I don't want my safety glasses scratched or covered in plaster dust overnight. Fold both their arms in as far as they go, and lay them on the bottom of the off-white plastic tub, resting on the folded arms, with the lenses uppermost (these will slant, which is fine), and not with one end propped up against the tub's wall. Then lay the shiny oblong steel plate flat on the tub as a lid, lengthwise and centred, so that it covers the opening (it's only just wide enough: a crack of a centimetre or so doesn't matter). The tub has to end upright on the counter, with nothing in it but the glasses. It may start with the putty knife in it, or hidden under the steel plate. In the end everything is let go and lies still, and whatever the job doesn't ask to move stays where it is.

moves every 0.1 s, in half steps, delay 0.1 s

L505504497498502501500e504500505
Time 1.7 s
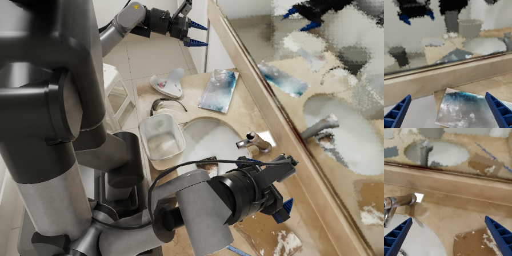C556 R556637300572558539547501412101e449625265 L519637455596526498498500400101e402632419

L523516487491504504500e516500515
L545532473481506511500e532498531
L562546463477510517500e547494544
L571556458475512522500e560490554
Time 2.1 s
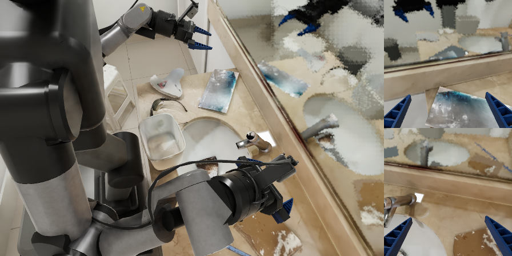C556 R556637300572558539547501412101e449625265 L528645449593535489494484401101e409631426

L574564459474508530500e570482560
L570570470478504534500e575474562
L560572486484500538500e579466562
L549570510490492540500e578458559
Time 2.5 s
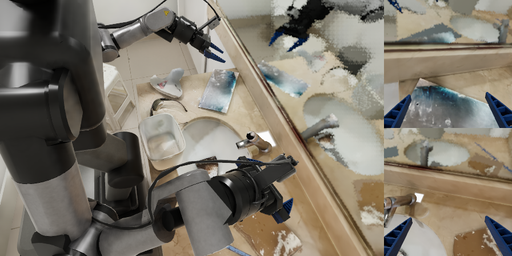C556 R556637300572558539547501412101e449625265 L541661445581556482502467406101e423625437

L537560533496486539500e573452554
L525548554501482535500e566450549
L517532569504480529500e556450540
L509520573506478523500e546456532
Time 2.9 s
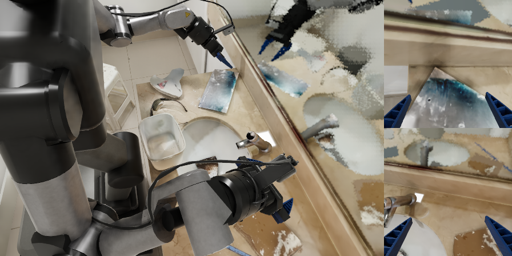C556 R556637300572558539547501412101e449625265 L545670457567573493523469408101e435617446

L504510562506482517500e532464522
L502504539505490511500e519478513
L501500517503496503500e509490505
hold
